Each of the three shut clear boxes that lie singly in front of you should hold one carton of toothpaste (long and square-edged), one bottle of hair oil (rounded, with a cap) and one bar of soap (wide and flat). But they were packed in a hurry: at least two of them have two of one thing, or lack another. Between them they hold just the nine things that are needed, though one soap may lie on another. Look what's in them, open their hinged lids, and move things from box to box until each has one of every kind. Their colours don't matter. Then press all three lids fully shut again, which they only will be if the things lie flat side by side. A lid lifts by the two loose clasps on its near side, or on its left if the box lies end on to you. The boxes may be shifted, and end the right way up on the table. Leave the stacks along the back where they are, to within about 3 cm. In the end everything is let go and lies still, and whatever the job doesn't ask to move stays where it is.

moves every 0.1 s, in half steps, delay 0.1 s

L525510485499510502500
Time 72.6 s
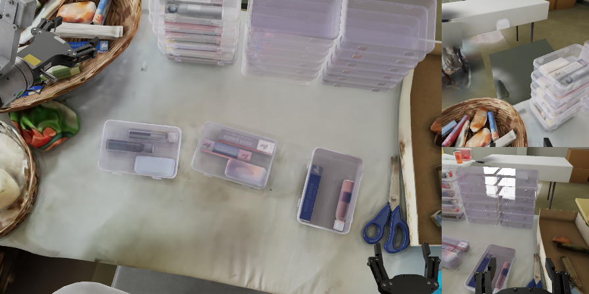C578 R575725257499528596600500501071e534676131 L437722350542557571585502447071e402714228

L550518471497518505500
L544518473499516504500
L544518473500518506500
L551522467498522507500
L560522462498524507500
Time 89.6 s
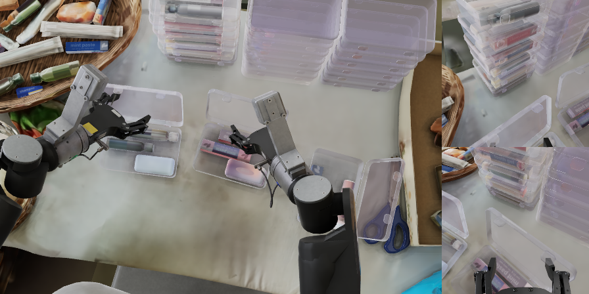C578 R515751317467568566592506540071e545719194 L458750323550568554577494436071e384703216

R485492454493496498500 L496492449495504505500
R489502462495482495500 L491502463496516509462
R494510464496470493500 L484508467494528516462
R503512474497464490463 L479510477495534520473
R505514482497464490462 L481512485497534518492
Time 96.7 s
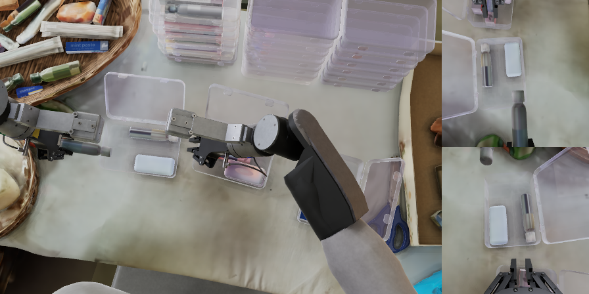C578 R485761306442581512521501598012e565705230 L428751304525597496485500401022e360655250

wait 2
R526512503500504494516 L481488491
R554526505499508490516 L460476482500502500490
R553542504499508490511 L440470478
R538550502498506492500 L434468473499504502490
R520540498 L447478476
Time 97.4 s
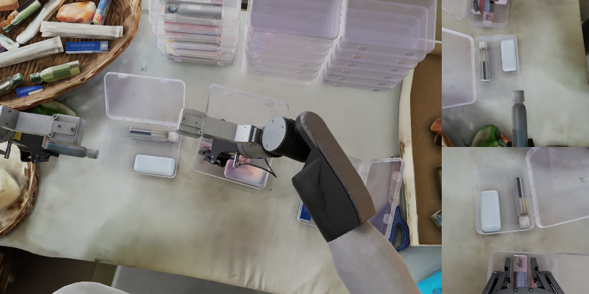C578 R493765308447584514524499597027e567705229 L422745301527596496483501401022e359643248

R510534497 L452482478
R501532498 L454476476498502501490
R501530496 L463484486
R501526496 L484496494
R501520498
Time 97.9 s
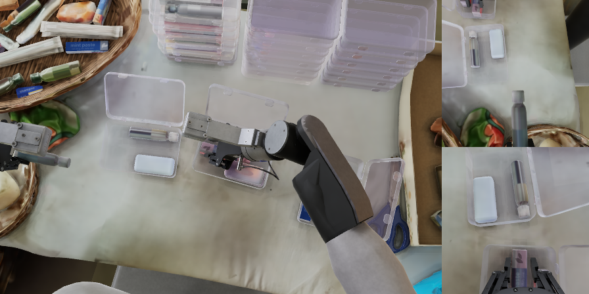C578 R494773308448584514525500597028e566706228 L412740297526596495481500402022e361627245

R501518496
R503512497499500498482
R504510499499500498482
R504508499499502498489
R504508499498502499489
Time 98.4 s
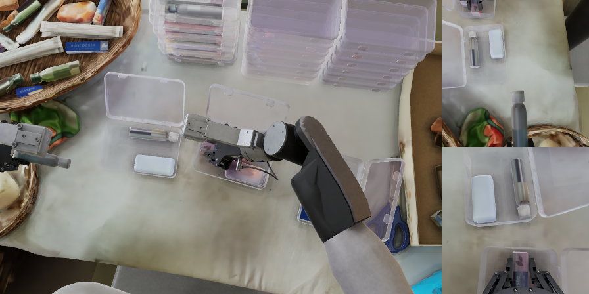C578 R494774308448584514525499597022e565706228 L412740297526596495481500402022e361627245

R506494500498502499489
R507480504
R505456505
R504438507
R491430505502498501490 Le496508493
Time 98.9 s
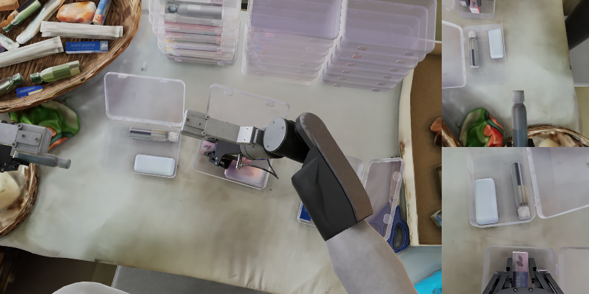C578 R494769308449585513525501597022e566705229 L412741297526596495481500402022e361627245

R480432502502494501490 Le496510493
R459460495502492501490
R450488493502490499490e491490526
R449502488500490500490e487492527
R466500497501492498490
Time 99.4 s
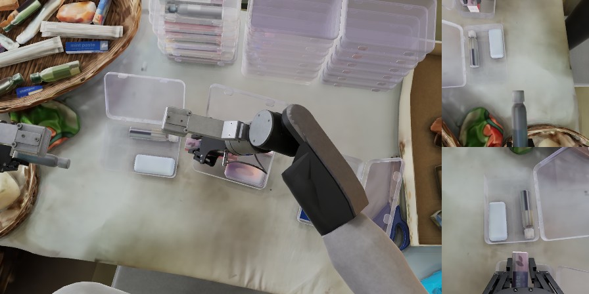C578 R486759307447584510519500598022e566703233 L411741297526596495482500402022e361627244

R472502498
R476502496500496500490
R480502495
R485502498500496500490
R487502498
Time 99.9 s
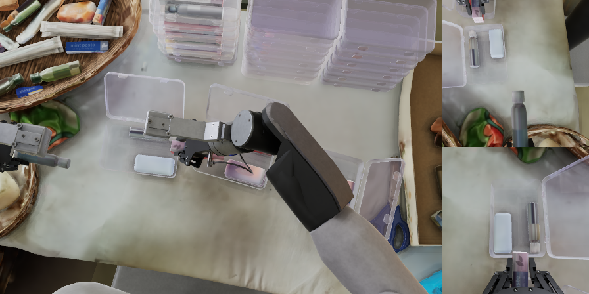C578 R479759305447584508515500599022e563702236 L412740297526596495482500402022e361628244

R487502499
R487502499500498500490e499492513
R487502499e500490515
R496502501
Le496508493
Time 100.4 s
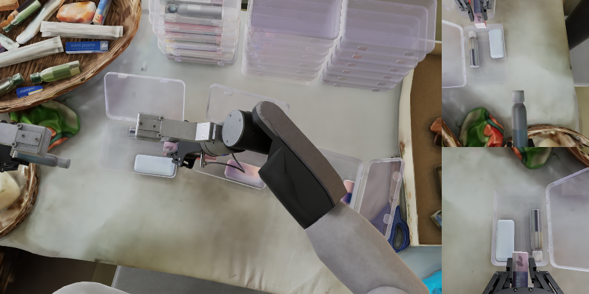C578 R476760305447584507513499599022e562701238 L412740297526596495482500402022e361628244

Le496508493
hold
hold
hold
hold
hold
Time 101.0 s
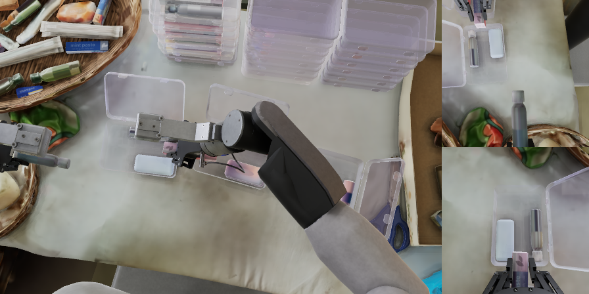C578 R476760305447584507513499599022e562701238 L411740297526596495482500402022e360629243

hold
hold
R474504505
R449506510
R429506512498498501490
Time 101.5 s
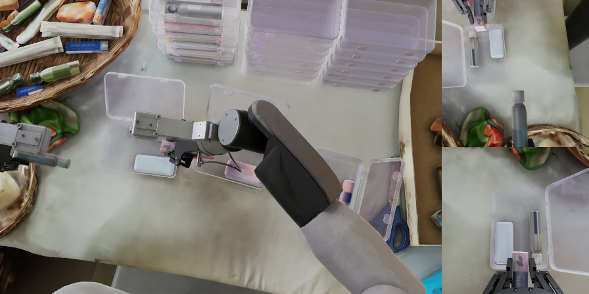C578 R473760306447585508513500599022e559701239 L412740297526596495482500402022e360629243

R427508513
R443506510
R443506510
R435508514
R443504510
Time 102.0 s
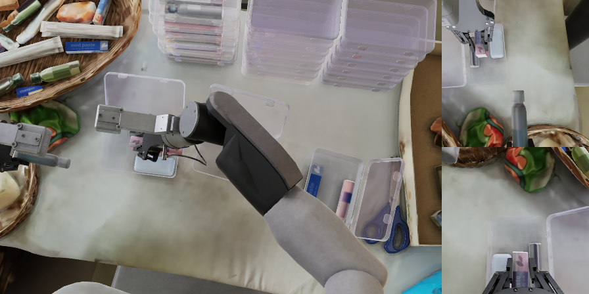C578 R457762309447585507513501599022e546701245 L411740297526596495482500402022e360629243

R454510507
R457520510
R472520504e473488514
R490516501e493490510
R505520505
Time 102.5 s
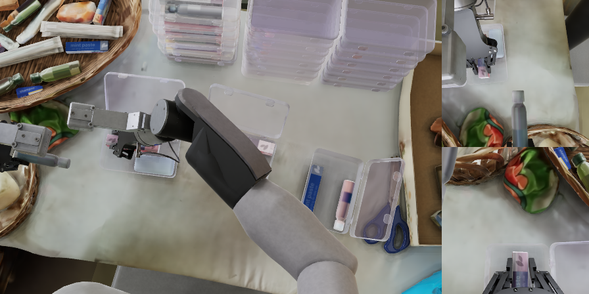C578 R446766310446584506513501599022e536700248 L411740297526596495482500402022e360629243

R504524501
R499524498
R497524497
R495524497
R495524497
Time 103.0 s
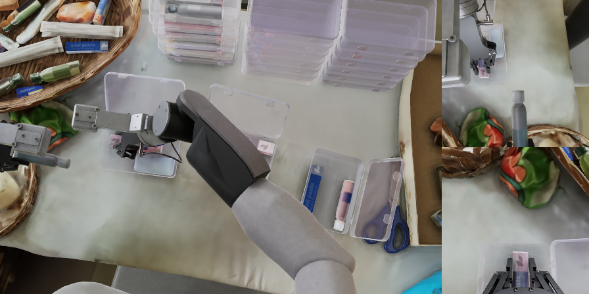C578 R447771311447584507513500599022e535700248 L411740297526596495482500402022e360629243

R497524497e494494508
R499522496e496492507
R504514501
R507512502
R506510500499500498514
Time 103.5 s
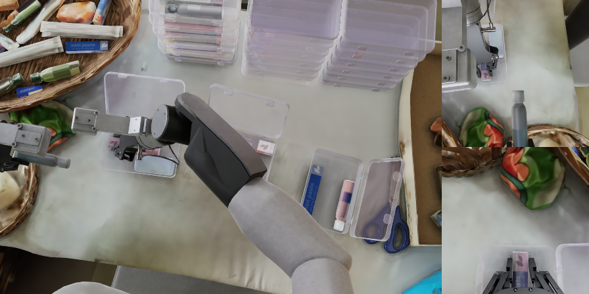C578 R445774311446584506512500599022e534699249 L411740297526596495482500402022e360629243

R508510500499500496510
R508508500499500498506
hold
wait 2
R502486499
R500472500
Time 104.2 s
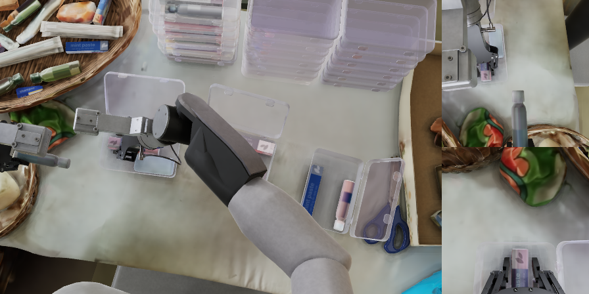C578 R446775311447585506512501599032e534699249 L411740297526596495482500402022e360629243

R502440501
R505416505
R540410501506502498500
R574418496511504495500
R588436494511506495500
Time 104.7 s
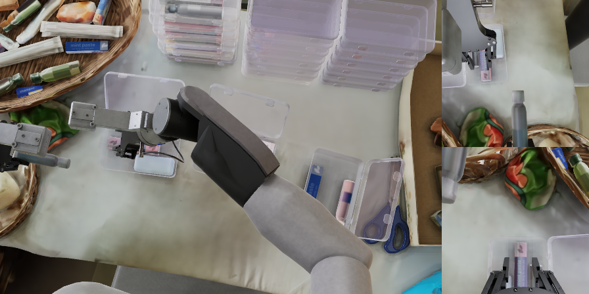C578 R451759309448585508513499599032e543697250 L411740297526596495482500402022e360629243

R583446493511506495500
R549468496505504496500
R517488501
hold
hold
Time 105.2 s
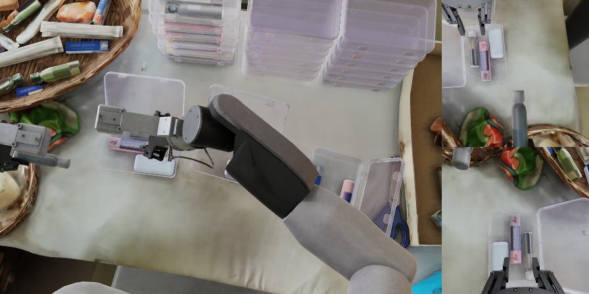C578 R464751308452586514516494598032e556696247 L411740297526596495482500402022e360629243

hold
R490478530506504500500
R480460560512506499500
R484464575512506499500
R499482575510506499500
R507492577508506500500
R504494551506504500500
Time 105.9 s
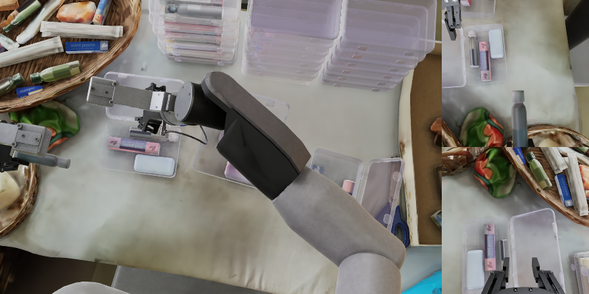C578 R462746323453585523521486597032e551692252 L411740297526596495482500402022e360629243

R504492551506502498500
R506494563506502498500
R508492573508504500500
R504518551504504501500
R502544529
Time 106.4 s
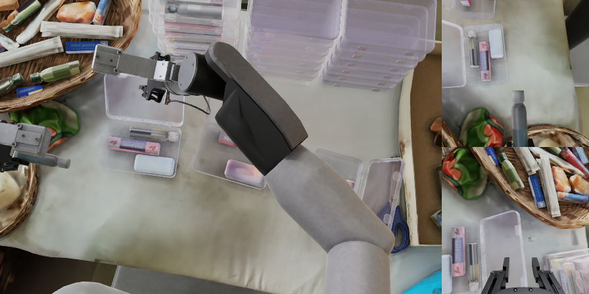C578 R464745338454584529523480595032e546689257 L411740297526596495482500402022e360629243

R500558508
R499562498
R494526466
R489488441
R492482457e534506488
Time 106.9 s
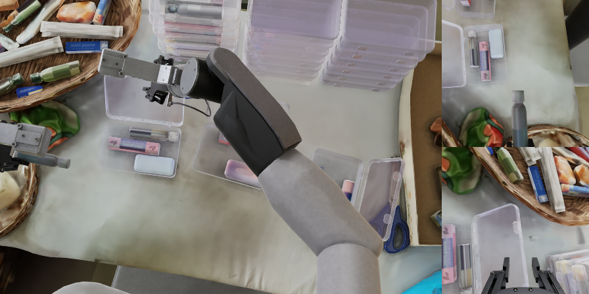C578 R464753337455584529525480595032e544691255 L411740297526596495482500402022e360629243

R493486454e532504489
R497484438
R493486454
R491496448496496501500
R493496433494496500500
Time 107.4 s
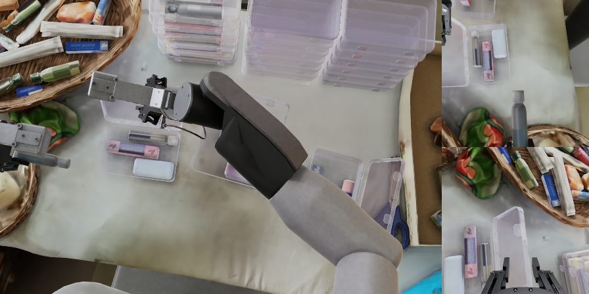C578 R462748326454584529524480595032e551693252 L411740297526596495482500402022e360629243

R493498448494496500500
R493506448492496500500
R494510435490496501500
R492510444492494500500
R495520447492494500500
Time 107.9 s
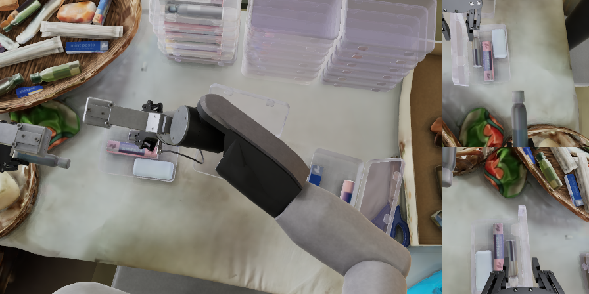C578 R460748312453585523521486597032e555696248 L411740297526596495482500402022e360629243

R495532439490494501500
R496530449490496501500
R495538454490496501500
R494548452488494501500
R497540461490494501500
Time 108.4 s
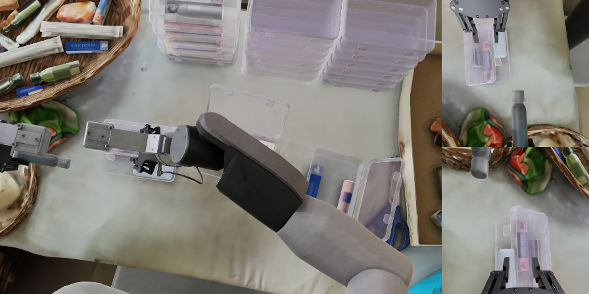C578 R459754301451586514517493598032e556698245 L411740297526596495482500402022e360629243

R501542473490496501500
R499550475490494501500
R499552475492496500500
R497540482
R497528488
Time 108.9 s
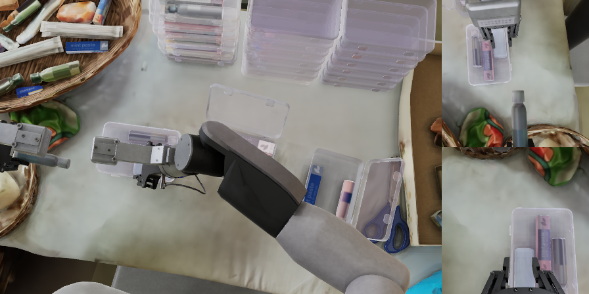C578 R459765295450586507513500599032e555701242 L411740297526596495482500402022e360629243

R497522490
R496516495
R496514495
R499510496
R500510494
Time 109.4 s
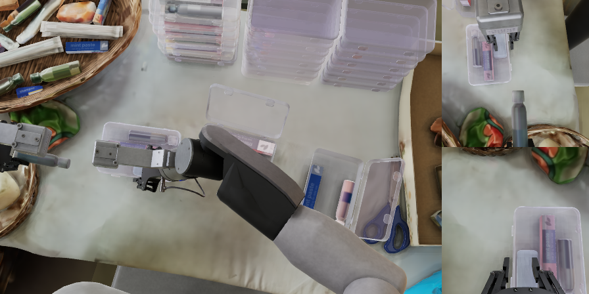C578 R458768295449586506512500599031e555702241 L411740297526596495482500402022e360629243

R501474489
R501436487
R524432495501500502519
R553450504502504501519
R564474505500506500513
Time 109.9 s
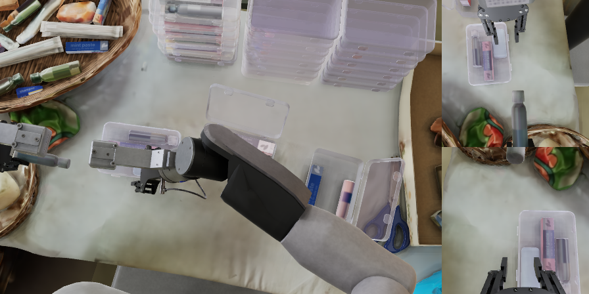C578 R461758292450586506513501599043e559700241 L411740297526596495482500402022e360629243

R564488505501506502500
R571500507502506501500
R578508505500506500500
R552508500
R551508502500506500500
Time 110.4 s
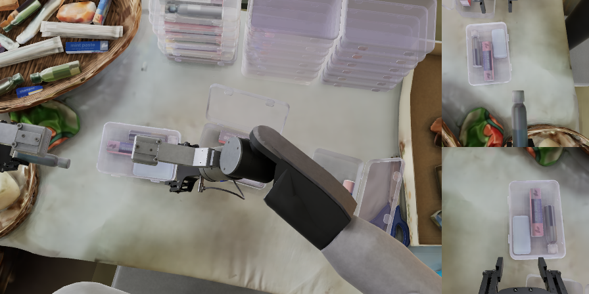C578 R478756294450586509517500598050e572697235 L411740297526596495482500402022e360629243

R560506499501506502500
R578510503498508501500
R552508502
R551506502500504500500
R559506502501504502500
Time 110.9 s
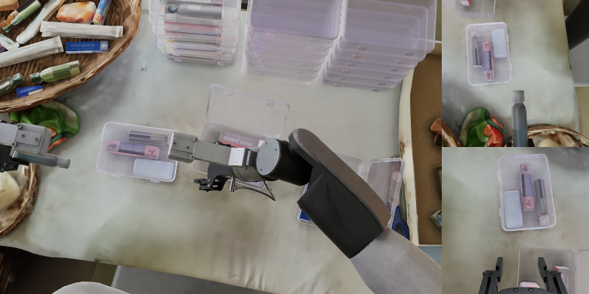C578 R491758295449586511522500598050e580695229 L411740297526596495482500402022e360629243

R570510503500506500500
R554508501498506501500
R542508501
R535506500500504500500
R531506499
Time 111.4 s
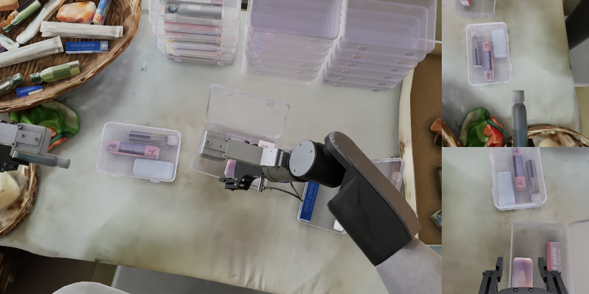C578 R504759296449585513525500597050e585692223 L411740297526596495482500402022e360629243

R525504499
R518504499499502502500
R516504499e502504487
R516504499
R515504500
